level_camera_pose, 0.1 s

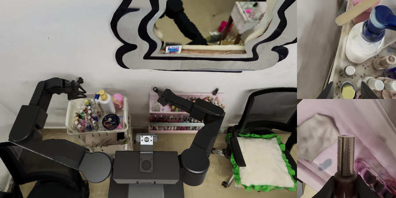R 126 1129 689, 2 95 30, 68 -23 70, 24. L -371 906 599, 61 77 17, 29 -2 -96, 30. Camera 1218, 1 85 53, 100 -1 0
R532782422502595530568477570024 L407727400561577517529498404030

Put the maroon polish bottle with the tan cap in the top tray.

R528769418486592536566482573005 L414716406563577512519499402036
